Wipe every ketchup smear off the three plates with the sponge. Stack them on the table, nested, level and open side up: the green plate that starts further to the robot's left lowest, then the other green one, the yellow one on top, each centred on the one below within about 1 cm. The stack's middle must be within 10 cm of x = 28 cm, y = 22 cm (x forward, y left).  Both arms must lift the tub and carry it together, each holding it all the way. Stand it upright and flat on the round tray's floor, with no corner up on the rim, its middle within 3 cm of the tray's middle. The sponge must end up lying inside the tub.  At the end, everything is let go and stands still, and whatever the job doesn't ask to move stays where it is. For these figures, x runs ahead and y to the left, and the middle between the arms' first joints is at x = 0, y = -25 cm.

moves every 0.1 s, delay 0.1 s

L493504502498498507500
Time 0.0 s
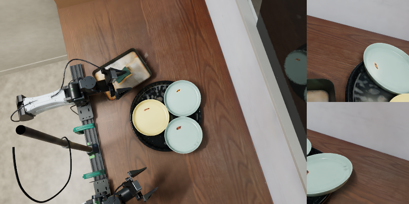C578 R504814239585505553553480417092 L474823345594516530533476409091

L487508504497496513500
L476503508495492521493
L468496513495488525493
L464500517495485530492
L464505518495484532495
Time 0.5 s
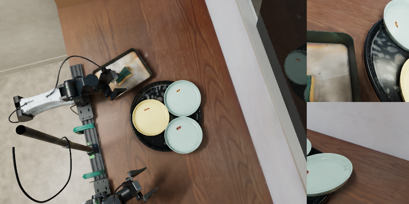C578 R504814239585505553553480417092 L462833346577555533549483414083

L469504518496486528495
L473502517498487524500
L480499514499490518500
L485497512500493515500
L492494510501495508500
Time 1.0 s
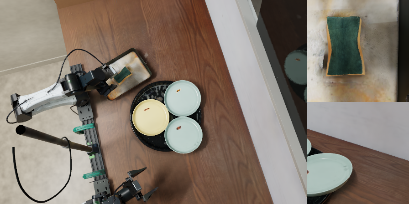C578 R504814239585505553553480417092 L450838349545582536564498423079

L498492508503497503500
L500491506503498500500
L501491506503499500500
L501491505
L501491505
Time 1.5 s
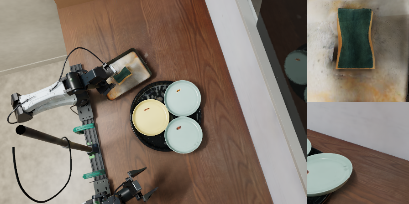C578 R504814239585505553553480417092 L449838350543583537565500424079

L501494504
L500497503
L500499502
hold
hold
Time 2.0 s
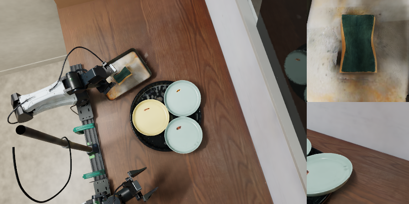C578 R504814239585505553553480417092 L449836351542582538566501425079

hold
L508509507
L516518513
L525538520
L527557520497503503500
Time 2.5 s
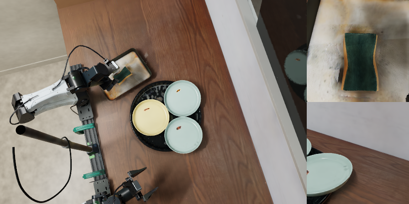C578 R504814239585505553553480417092 L456837358545578544568502427079

L518565512495504505500
L508564502494505505500
L501552496495504504500
L498543493495504503500
L495528491496503502500
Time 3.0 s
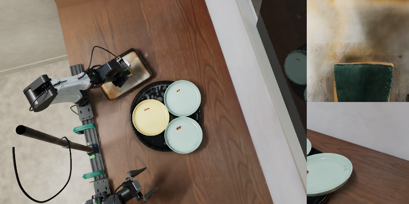C578 R504814239585505553553480417092 L464858365543580542567503426079

L494517490496502502500
L495510490497502501500
L496508491497502500500
L496508491497502500500
L496508491497502500500
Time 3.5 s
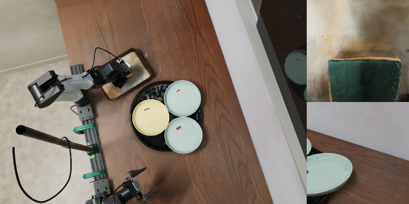C578 R504814239585506553553480417092 L463860365541581541567504426079

L497506492498502500500
L500503495
L500501497
L499501498
hold
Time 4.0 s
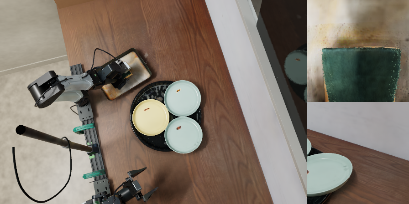C578 R504814239585506553553480417092 L462862363542582539566502425078

hold
hold
hold
L500500500500500500474
L500500500500500500474
L499500501500499500487
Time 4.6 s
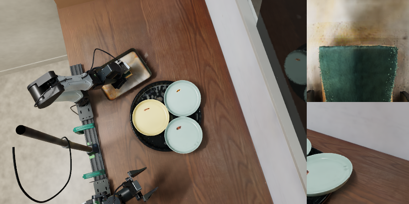C578 R504814239585506553553480417092 L463862363543582539566501424053

hold
hold
hold
L500500500500500500460
L500500500500500500460
L500500500500500500460
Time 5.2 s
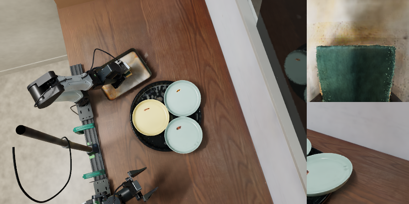C578 R504814239585506553553480417092 L462862363543582539566502425043

L500500500500500500460
L500500500500500500460
L506480503501500498490
L511459507503500495490
L511441505503501495490
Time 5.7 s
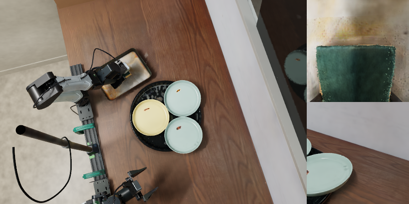C578 R504814239585506553553480417092 L460860362540584537566502425043

L511429504503501495490
L519434486502509496490
L530441471502517496490
L541457454502525495490
L546469446502528495490
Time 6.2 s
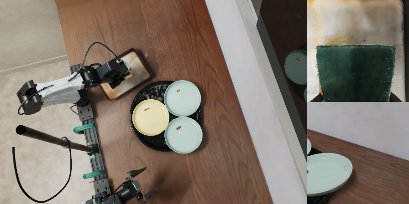C578 R504814239585506553553480417092 L467839352547583529550502413043

L545480441501529496490
L545484440501529497490
L546485441501528496490
L547486440500529495490
L542490446500527496490
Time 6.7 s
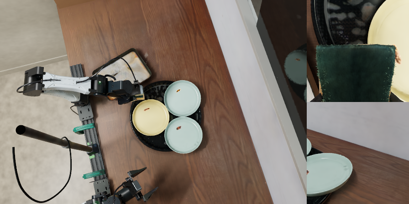C578 R504814239585506553553480417092 L483838327554584506509502400043

L537490451500525496490
L530490462499519496490
L525489470499516496490
L518488481499510495490
L514487487499506495490
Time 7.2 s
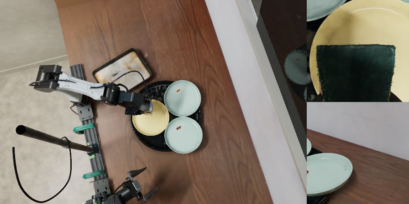C578 R504814239585506553553480417092 L491839315553584494486502401043

L512486491499504495490
L511487493499503496490
L512486494499502496490
L512487494498502496490
L509490495499502497490
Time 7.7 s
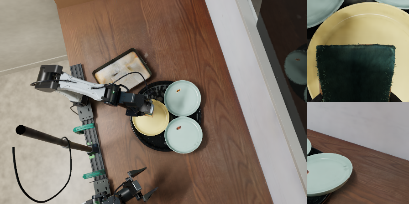C578 R504814239585506553553480417092 L494837313555583492483502401043

L504495496
L502497498
L501498499
hold
hold
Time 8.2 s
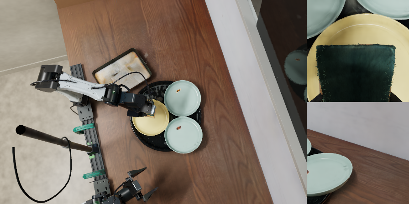C578 R504814239585506553553480417092 L495836312556582491482502402043

hold
L503512503
L505524505
L505544508
L498564512501500505490
L492567513501499507490
L487561511501499507490
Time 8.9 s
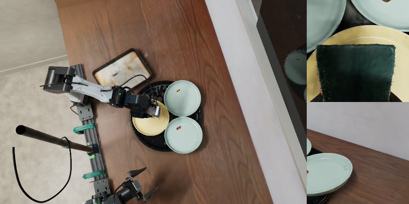C578 R504814239585506553553480417092 L501849312560579490480502402043

L487546507501499505490
L486538507501499505490
L486526507501499505490
L487518507500499505490
L497511505500499503490
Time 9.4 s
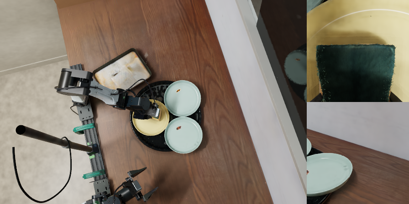C578 R504814239585506553553480417092 L501860313558580490480502402043

L506510504500498503490
L512508503500498502490
L515506503
L500506505501498502490
L488506507501498503490
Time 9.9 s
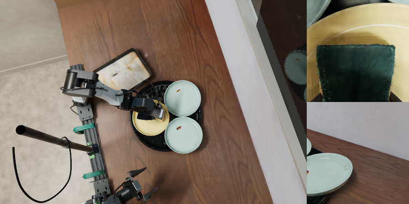C578 R504814239585506553553480417092 L506861312558581489479502402043

L477507509501498503490
L470507510501498503490
L469507510501498503490
L472507510501498503490
L485507508
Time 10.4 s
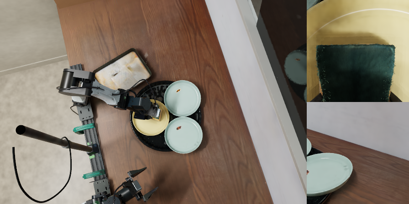C578 R504814239585506553553480417092 L500861313558581489479502402043

L497507506
L506506504
L513506503
L513506503
L510506504
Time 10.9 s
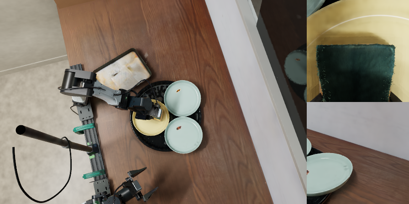C578 R504814239585506553553480417092 L504861312558581489479502402043

L495507506501498502490
L482507508501498502490
L475507509501498503490
L470507510501498503490
L476493509501498503490
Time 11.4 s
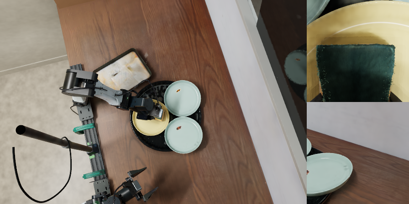C578 R504814239585506553553480417092 L504861312558580489479502402043

L481479509501498503490
L491453506
L503430503499499497490
L531424490496501491490
L548432478494502488490
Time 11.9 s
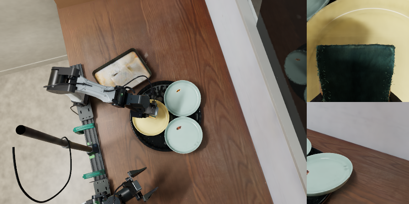C578 R504814239585506553553480417092 L501842312556582489479501402043

L556459468492504491490
L557483462491505495490
L551502463491505497490
L547507466491504497490
L534507475493503498490
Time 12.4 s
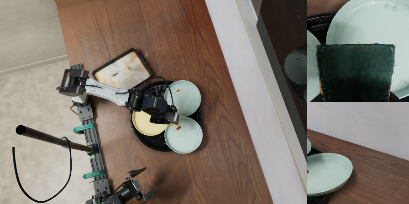C578 R504814239585506553553480417092 L527832299565573477471496404043

L525506481494502498490
L512503490496501499490
L505502495497500500490
L501501498
hold
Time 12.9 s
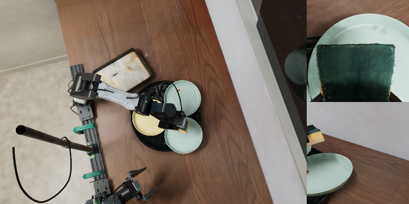C578 R504814239585506553553480417092 L533834294566570473469493405043

hold
hold
hold
hold
hold
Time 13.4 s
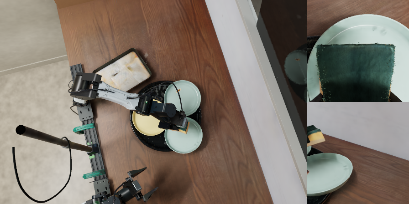C578 R504814239585506553553480417092 L533834294566570472469491405043

hold
hold
L504511500
L508523500
L511543500
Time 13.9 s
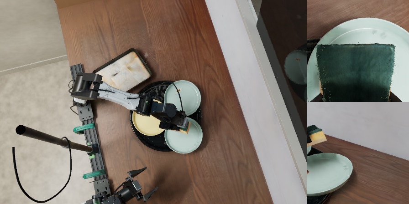C578 R504814239585506553553480417092 L535835294567568472469491405043

L512557501500500502490
L507559501500500503490
L499557501501500505490
L494546501501500505490
L493538502501499505490
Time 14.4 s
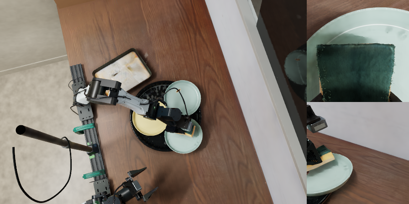C578 R504814239585506553553480417092 L542853292569567471469491406043

L491527502501499504490
L490519503501499504490
L497512501502500504490
L505509499502500504490
L512506497502500503490
